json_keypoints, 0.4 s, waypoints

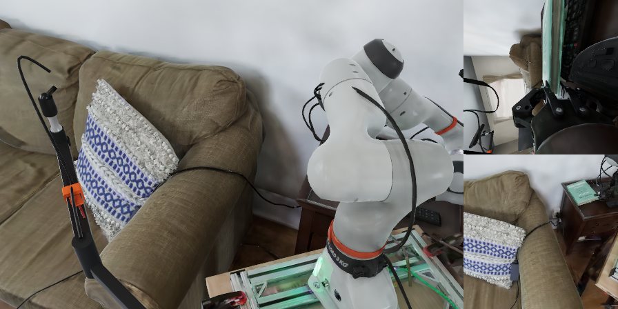R 345 -257 53, 69 68 -25, -18 -17 -97, 26. Camera -428 389 925, 73 -20 -65, -26 -96 0
{"arm": {"points": [262.3, -338.7, 82.4, 349.3, -253.2, 74.9, 341.1, -261.2, 30.3]}}

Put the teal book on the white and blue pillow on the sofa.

{"arm": {"points": [261.5, -334.3, 83.9, 344.2, -248.9, 64.9, 341.1, -252.5, 45.5]}}
